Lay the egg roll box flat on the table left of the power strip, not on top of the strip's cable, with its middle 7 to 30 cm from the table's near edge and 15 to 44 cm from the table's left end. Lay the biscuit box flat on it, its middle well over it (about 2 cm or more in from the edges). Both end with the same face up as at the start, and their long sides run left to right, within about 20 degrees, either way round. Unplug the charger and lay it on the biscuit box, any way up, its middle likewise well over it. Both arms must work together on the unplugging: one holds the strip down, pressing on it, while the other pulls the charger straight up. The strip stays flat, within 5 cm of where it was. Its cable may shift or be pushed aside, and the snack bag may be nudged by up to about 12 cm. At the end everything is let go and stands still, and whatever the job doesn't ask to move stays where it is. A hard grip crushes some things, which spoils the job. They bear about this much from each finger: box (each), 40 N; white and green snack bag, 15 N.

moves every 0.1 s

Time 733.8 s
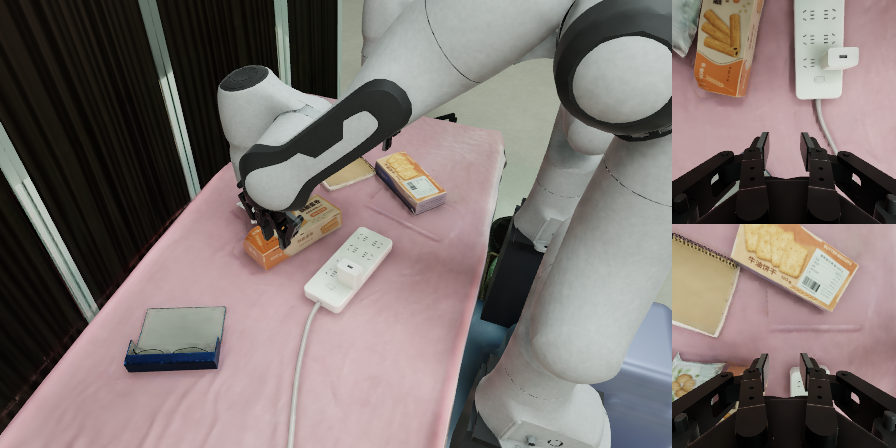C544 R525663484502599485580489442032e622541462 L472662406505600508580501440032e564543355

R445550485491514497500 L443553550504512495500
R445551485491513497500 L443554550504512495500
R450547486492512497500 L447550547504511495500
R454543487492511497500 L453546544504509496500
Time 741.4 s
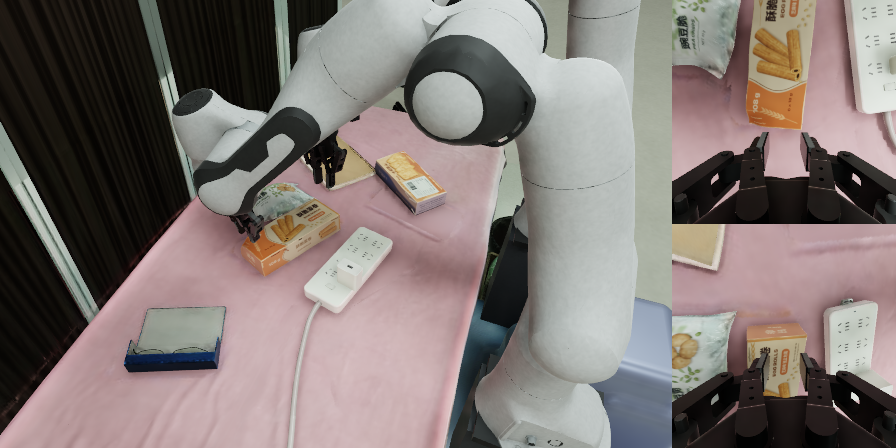C544 R495677468504596473572479434032e591551469 L456677425512598513574500433032e540556368

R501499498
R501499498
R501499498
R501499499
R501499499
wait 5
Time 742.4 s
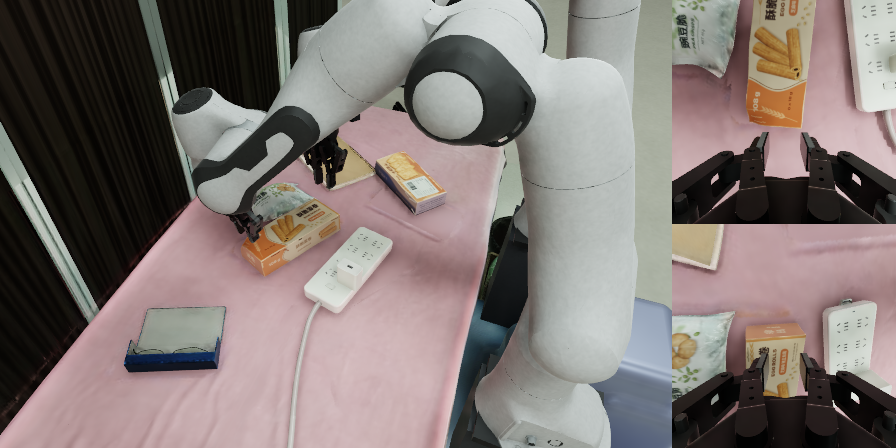C544 R495677468504596473572479434032e591551469 L456677425512599513574500432032e540556368

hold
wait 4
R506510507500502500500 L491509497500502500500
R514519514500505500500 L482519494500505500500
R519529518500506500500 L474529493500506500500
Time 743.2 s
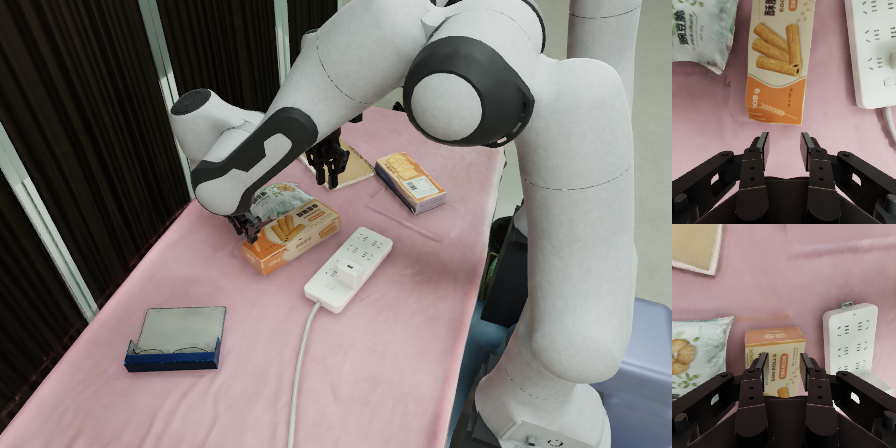C544 R497679469504596474571479433032e591551469 L454678424511599512573500432032e539557368

R521535520500507500500 L469539494501508499500
R513540513499506501500 L476548499501507499500
R503544505498504501500 L485553504501506500500
R494549499497502501500 L493554509501504500500
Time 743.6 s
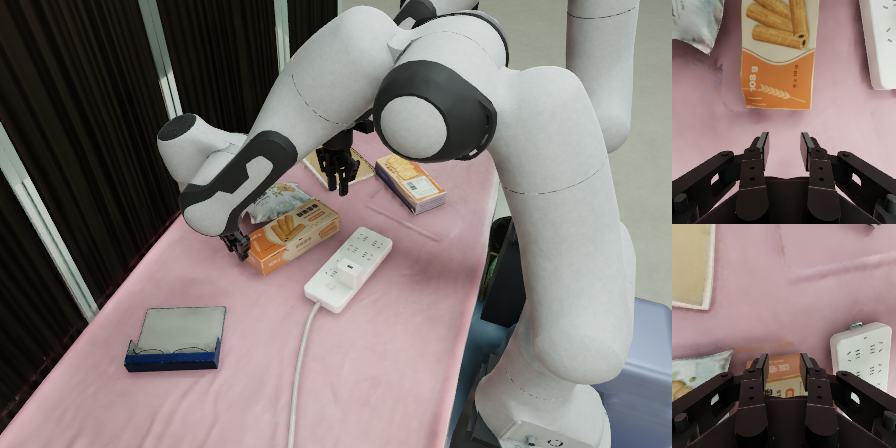C544 R503689474503597476567480428032e589552470 L450689421514599511571498430032e532563370

R489553495496500501500 L497552511502504501500
R488542495496500501500 L497537510502504502500
R487528496496500501500 L495522509502503502500
R486514498497500502500 L494510507502503502500
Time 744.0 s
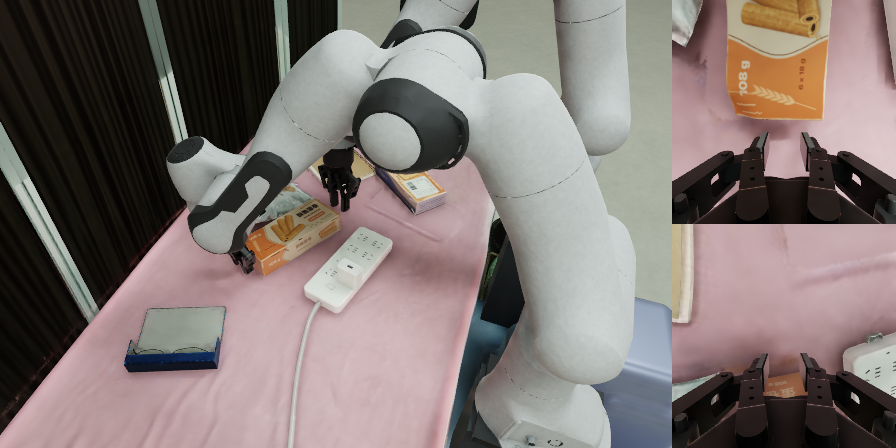C544 R504700473504597476566480428032e583556472 L451699422514598510570497429032e527568373

R484505499497500502500 L493504506502503502500
R485502499497500502500 L494503505502503502500
R487503499497500502500 L496504505502503502500
R490504498497499501500 L497505504502502501500
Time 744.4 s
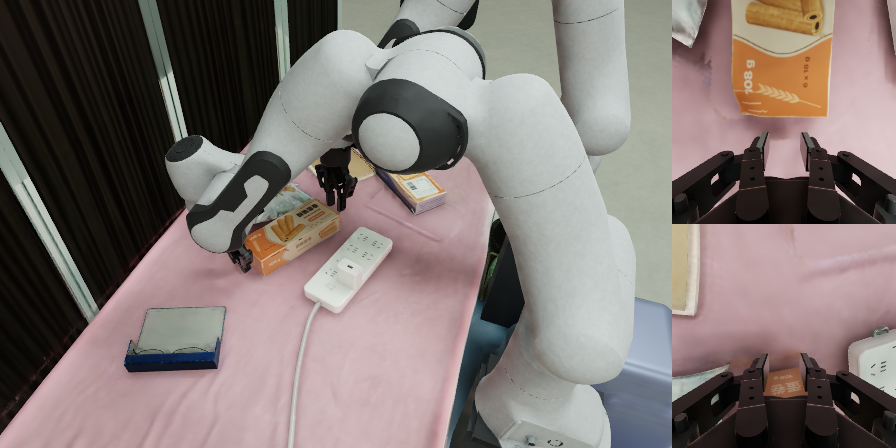C544 R501699473501597475567480428032e582557472 L449699423513599511569499428032e527569373

R494506499 L498505503
R493506496 L503505506
R492504493 L506503509
R489501489 L510501513
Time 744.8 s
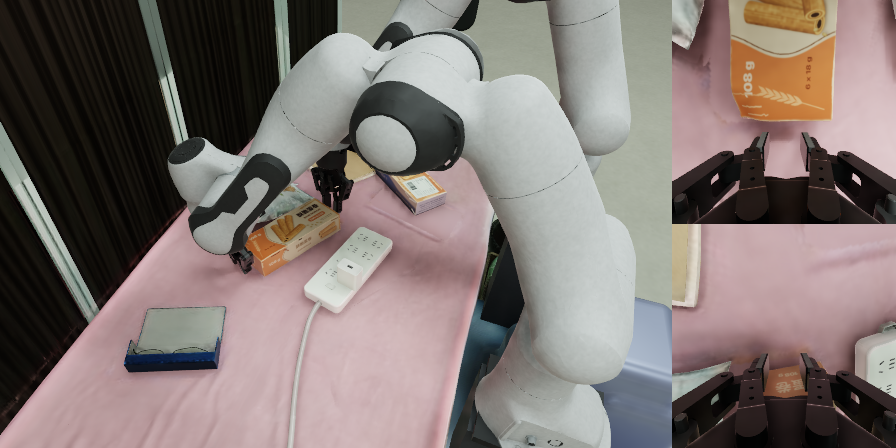C544 R499701472502596473567479429032e580559473 L450701424513599511568499427032e527569373

R488499487 L513499514
R488498486 L515498514
R488497486 L516498512
R491496489 L515498508500497499500
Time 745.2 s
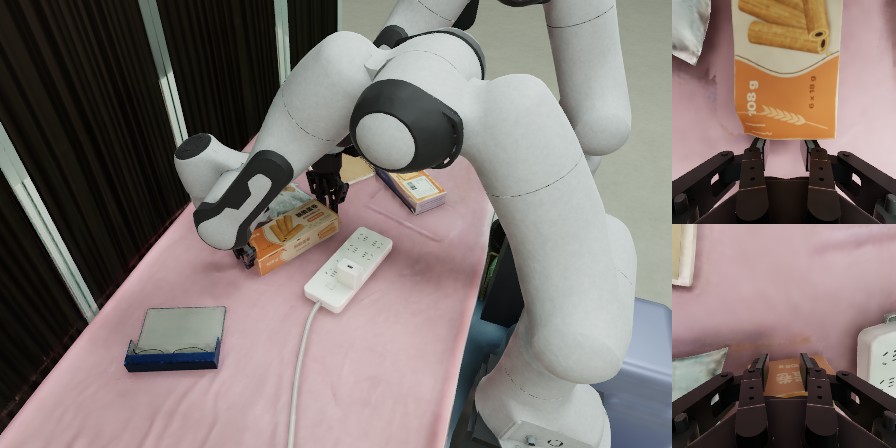C544 R497702469502596473568479430032e578560472 L450701428512599512566501425032e527569374

R491496490 L517498507500497498500
R491492490 L518494507500497498500
R490488490 L519491508500497498500
R490479490 L520483508500497498500
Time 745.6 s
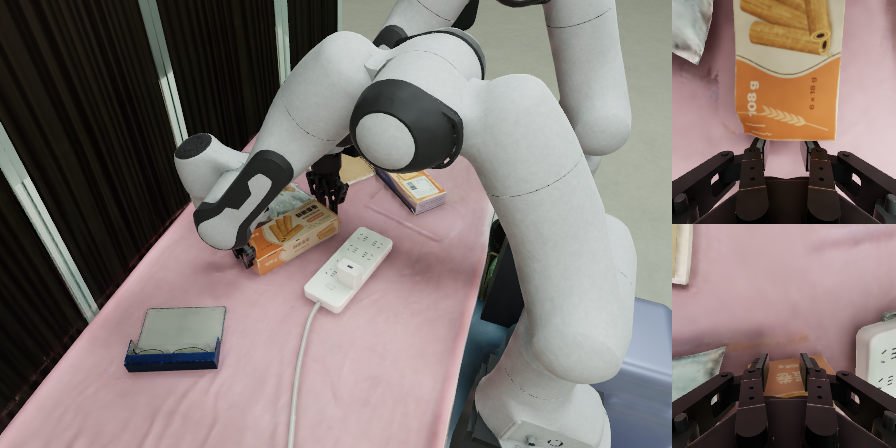C544 R497702469503596472568478430032e578560472 L450700428511599512567502425032e527569374

R489470490 L521475508500497498500
R490451489501500501500 L523456504500495497500
R491434486 L527440499499494497500
R494424480502495501500 L535431488499491496500
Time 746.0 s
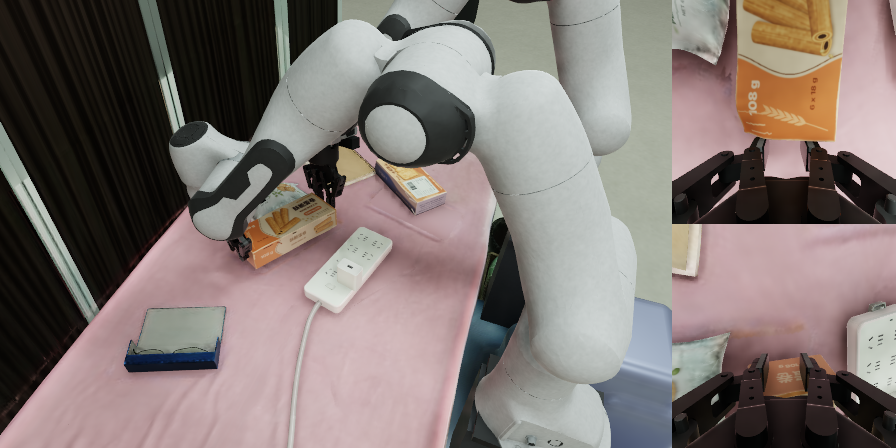C544 R495694468503595470568476431032e581557471 L448692427509599512568503427032e530565372

R497421475503492501500 L542429478499488496500
R498440477504493501500 L543448482499490496500
R499461481504496501500 L541469489500492496500
R499481487504498501500 L534487497500494495500
